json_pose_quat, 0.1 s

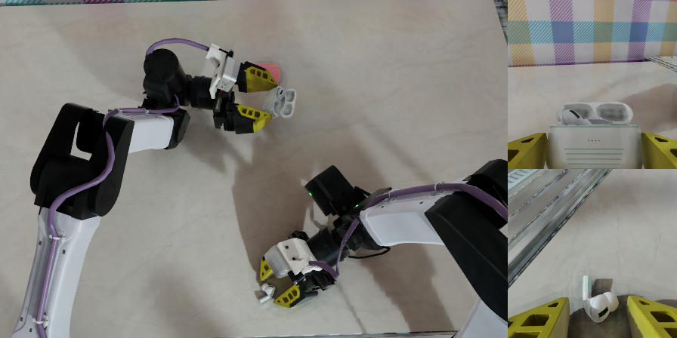R 136 -34 12, -42 78 -46, 88 46 -3, 38. L 440 -41 92, -21 -98 3, -98 22 2, 59. Camera -10 -6 795, 42 -1 -91, -4 -100 -1
{"right": {"position": [0.136, -0.034, 0.012], "rotation": [0.449, -0.449, -0.728, -0.257], "gripper": 0.038}, "left": {"position": [0.440, -0.041, 0.092], "rotation": [0.563, 0.442, -0.539, 0.444], "gripper": 0.059}}

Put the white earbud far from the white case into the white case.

{"right": {"rotation": [0.449, -0.449, -0.729, -0.257]}, "left": {"rotation": [0.563, 0.442, -0.540, 0.444], "gripper": 0.046}}
